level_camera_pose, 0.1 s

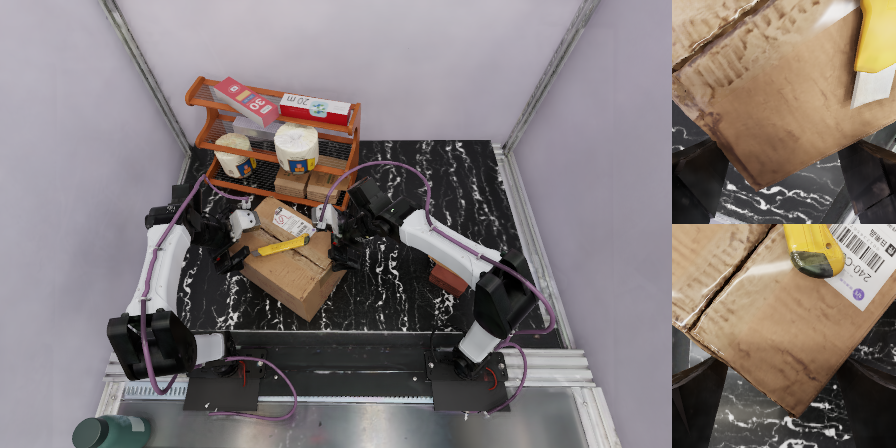R -23 807 408, -76 65 -4, -6 -1 100, 89. L -273 812 413, 50 82 26, 38 6 -92, 89. Camera 975, -2 86 51, 100 2 0
R494702352424565496494499600089 L432703353550582526538506408089

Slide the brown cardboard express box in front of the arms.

R497704351424564494492500600089 L437705350556580522536500407089
